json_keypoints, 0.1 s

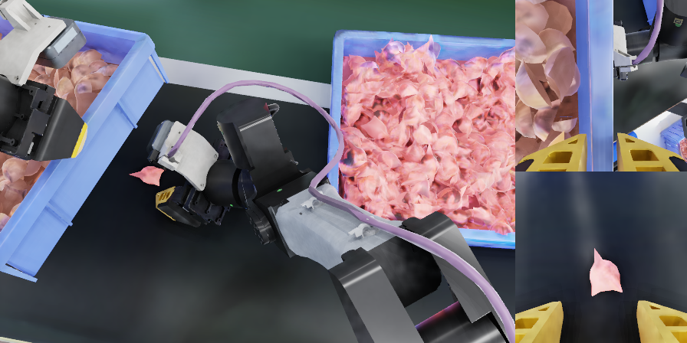R 337 155 26, 14 80 -59, 98 -18 -1, 45. L 287 222 235, 18 -47 -86, -28 -87 41, 14. Camera 57 -9 800, 37 7 -93, 18 -98 0
{"right": {"points": [320.0, 59.0, 96.5, 304.8, 160.6, 26.6, 368.5, 148.9, 25.7]}, "left": {"points": [265.6, 278.5, 338.3, 282.3, 207.3, 241.6, 291.9, 237.2, 227.4]}}

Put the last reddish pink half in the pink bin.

{"right": {"points": [323.9, 73.7, 86.7, 308.8, 175.6, 17.2, 372.8, 163.9, 16.5]}, "left": {"points": [265.6, 278.5, 338.4, 284.3, 213.6, 238.6, 289.8, 231.0, 230.4]}}
